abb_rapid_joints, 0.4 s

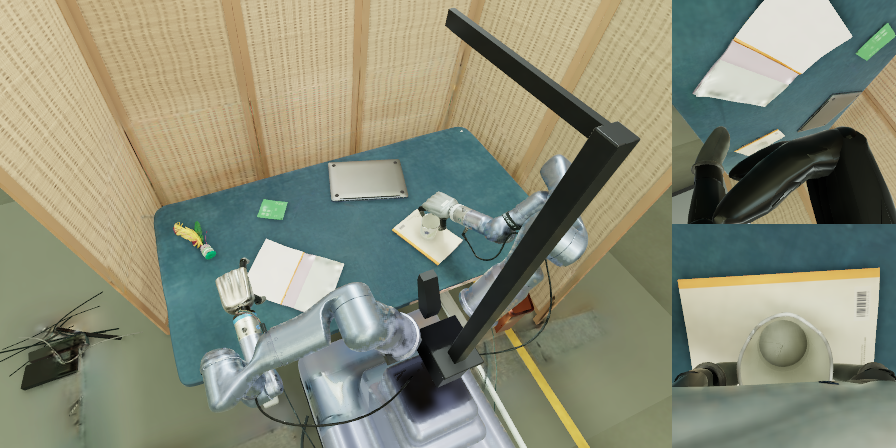R joints 40 -76 6 -103 -39 60 -57, 395 -248 83, -2 11 -99, 94 35 2, 62, tips -13 85 125, -29 140 145, -33 74 91, -46 79 77, -59 77 63. L joints -1 -73 -3 -92 90 94 1, 303 388 209, 42 -57 -71, 90 16 41, 96, tips 8 79 128, 13 165 131, 34 86 85, 42 90 61, 54 91 47. Camera -273 363 1172, 57 -22 -80, -35 -94 1
T_ROB_R: MoveAbsJ [40.2,-76.2,6.4,-103.4,-38.5,60.3,-56.7], vmax, fine, tool0;
T_ROB_R: g_MoveTo 62.3;
T_ROB_R: Set_thumb [-12.6,85.2,124.9];
T_ROB_R: Set_index [-28.6,140.2,145.4];
T_ROB_R: Set_middle [-33.3,73.7,90.9];
T_ROB_R: Set_ring [-46.1,78.7,77.2];
T_ROB_R: Set_little [-58.6,77.3,62.9];
T_ROB_L: MoveAbsJ [-0.8,-73.4,-3.1,-92.2,90.3,93.9,0.8], vmax, fine, tool0;
T_ROB_L: g_MoveTo 96.0;
T_ROB_L: Set_thumb [8.4,78.6,127.9];
T_ROB_L: Set_index [13.3,165.4,131.5];
T_ROB_L: Set_middle [33.6,86.0,85.2];
T_ROB_L: Set_ring [41.6,90.1,61.4];
T_ROB_L: Set_little [54.5,90.8,47.3];

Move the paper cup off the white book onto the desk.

T_ROB_R: MoveAbsJ [40.6,-74.3,6.7,-105.8,-37.4,60.4,-57.4], vmax, fine, tool0;
T_ROB_R: g_MoveTo 55.2;
T_ROB_R: Set_thumb [-12.4,86.1,124.2];
T_ROB_R: Set_index [-28.7,139.2,145.5];
